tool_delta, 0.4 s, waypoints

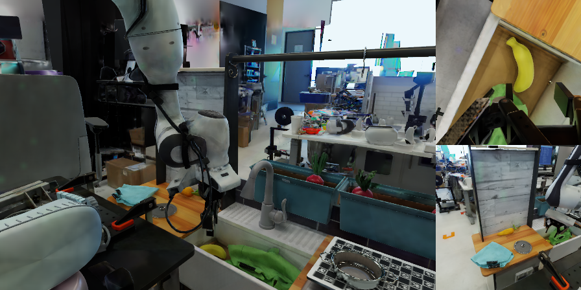R -17 441 706, -1 99 13, 18 -13 97, 48. Camera 459, 0 26 96, 100 0 0

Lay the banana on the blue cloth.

R492504580500496501499
